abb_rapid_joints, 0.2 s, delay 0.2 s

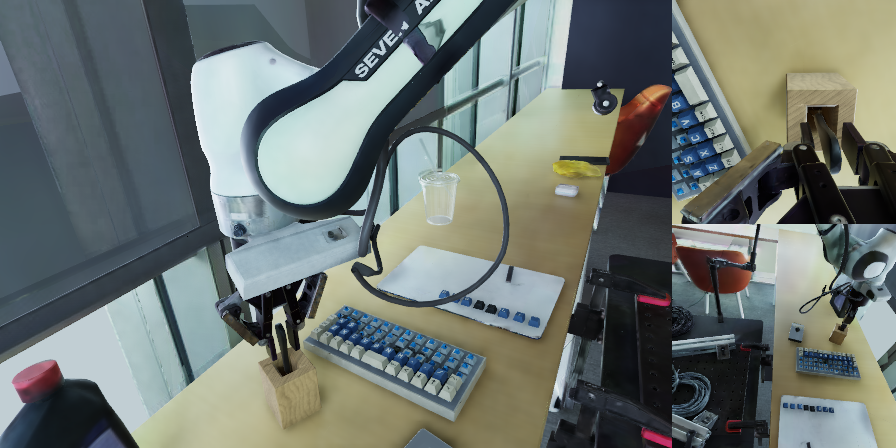R joints 20 50 4 -82 -5 133 49, 667 280 107, 1 0 -100, 40 92 0, 28. Camera 352 557 450, 56 -72 -41, -81 -57 -9
MoveAbsJ [19.7,50.4,4.0,-82.0,-4.6,132.9,48.9], vmax, fine, tool0;
g_MoveTo 28.3;

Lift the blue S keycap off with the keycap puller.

MoveAbsJ [19.7,50.4,4.0,-82.1,-4.6,132.9,48.9], vmax, fine, tool0;
g_MoveTo 0.2;
